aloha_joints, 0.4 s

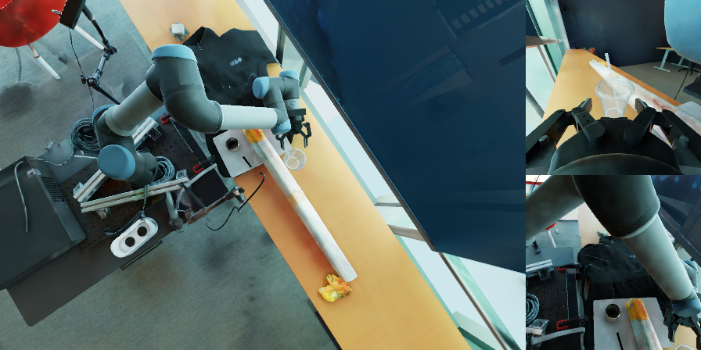R joints -196 -39 85 -107 -159 120, 595 -268 102, -42 -85 -31, -90 44 1, 85. Camera 367 -390 1302, 5 8 -100, 85 -53 0
[-3.416, -0.685, 1.491, -1.871, -2.780, 2.101, 1.00]

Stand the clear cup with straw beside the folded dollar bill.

[-3.459, -0.667, 1.541, -2.041, -2.800, 1.991, 0.99]
